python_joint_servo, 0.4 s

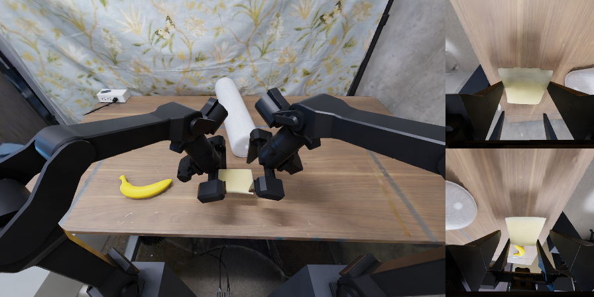R joints 30 86 68 -54 -18 121, 252 -43 126, 9 40 -91, -99 -1 -10, 85. L joints -32 91 67 -52 17 -124, 254 31 99, 5 -37 -93, 100 0 5, 71. Camera -50 21 542, 69 2 -72, 2 -100 -2
right.servo_j([0.524, 1.499, 1.180, -0.950, -0.309, 2.114])
right.gripper.move(0.085)
left.servo_j([-0.563, 1.590, 1.175, -0.904, 0.290, -2.162])
left.gripper.move(0.071)

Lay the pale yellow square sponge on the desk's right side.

right.servo_j([0.555, 1.529, 1.115, -0.831, -0.312, 2.152])
right.gripper.move(0.086)
left.gripper.move(0.066)
